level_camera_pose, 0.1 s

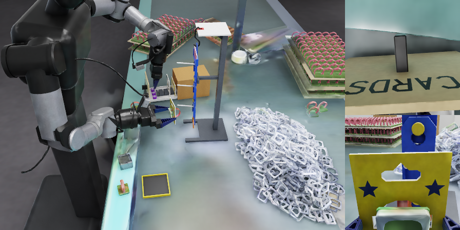R -11 845 1052, 95 1 30, 30 1 -95, 73. L -105 895 1347, -20 98 -3, -15 0 99, 26. Camera 962, -1 63 78, 100 1 0
R497711513595501530530501405073 L474724587480598497485500599026

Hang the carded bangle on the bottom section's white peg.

R497711513596501530530501404060 L475724588481598496481501598025
